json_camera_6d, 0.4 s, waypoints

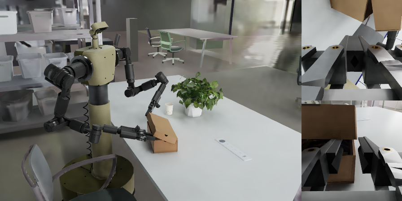R 10 224 1670, 96 20 20, 12 34 -93, 23. L -24 100 2001, -41 73 -55, 11 -56 -82, 0. Camera 895, 0 -94 -34
{"right": {"position": [0.010, 0.224, 1.670], "rotation": [0.254, -0.918, -0.306, 0.118, 0.343, -0.932], "gripper": 0.023}, "left": {"position": [-0.024, 0.100, 2.001], "rotation": [0.904, 0.400, -0.149, 0.112, -0.560, -0.821], "gripper": 0.000}}

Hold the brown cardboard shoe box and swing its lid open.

{"right": {"position": [0.037, 0.234, 1.676], "rotation": [0.256, -0.918, -0.302, 0.119, 0.340, -0.933], "gripper": 0.024}, "left": {"position": [-0.024, 0.100, 2.001], "rotation": [0.904, 0.400, -0.148, 0.114, -0.560, -0.820], "gripper": 0.000}}
